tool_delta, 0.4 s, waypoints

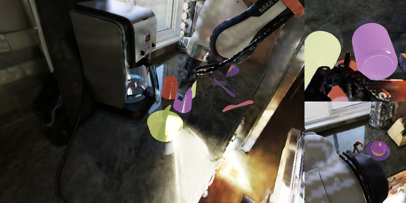R 136 365 529, -14 99 9, -52 0 -86, 79. Camera 430, 1 61 79, 100 -2 0

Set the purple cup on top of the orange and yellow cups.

R500500500500499498460
